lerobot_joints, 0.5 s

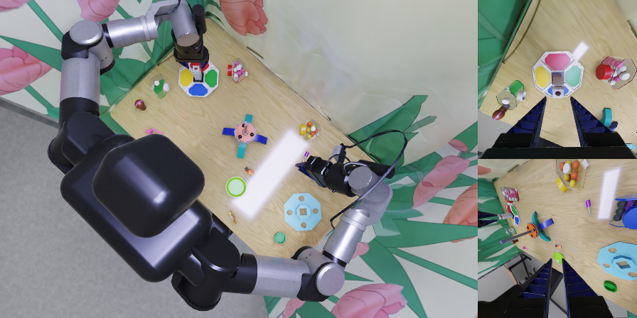R joints -48 -61 28 -74 -103 92 -77, 377 -236 190, -7 57 -82, 0 -82 -57, 22. L joints -58 63 -53 -80 80 82 20, 411 306 118, 0 0 -100, 66 -75 0, 51. Camera 157 -153 1235, 9 8 -99, 68 -73 0
{"right_j1.pos": -47.8, "right_j2.pos": -60.9, "right_j3.pos": 27.8, "right_j4.pos": -74.1, "right_j5.pos": -103.2, "right_j6.pos": 92.0, "right_j7.pos": -77.0, "right_grip.pos": 21, "left_j1.pos": -58.0, "left_j2.pos": 63.1, "left_j3.pos": -52.5, "left_j4.pos": -79.9, "left_j5.pos": 79.9, "left_j6.pos": 82.3, "left_j7.pos": 20.0, "left_grip.pos": 50}

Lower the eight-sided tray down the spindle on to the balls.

{"right_j1.pos": -47.8, "right_j2.pos": -60.9, "right_j3.pos": 27.8, "right_j4.pos": -74.1, "right_j5.pos": -103.2, "right_j6.pos": 92.0, "right_j7.pos": -77.0, "right_grip.pos": 21, "left_j1.pos": -56.5, "left_j2.pos": 61.2, "left_j3.pos": -53.0, "left_j4.pos": -77.4, "left_j5.pos": 78.5, "left_j6.pos": 80.1, "left_j7.pos": 21.2, "left_grip.pos": 50}
